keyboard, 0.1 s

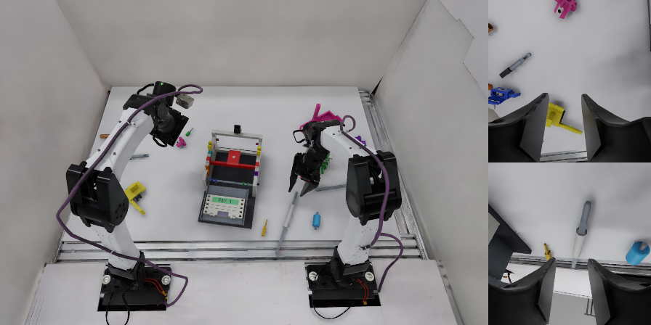R 172 874 436, -26 96 -14, 93 21 -30, 35. L -251 772 567, -2 90 44, 89 22 -41, 39. Camera 946, 0 85 53, 100 0 0

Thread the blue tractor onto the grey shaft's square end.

-
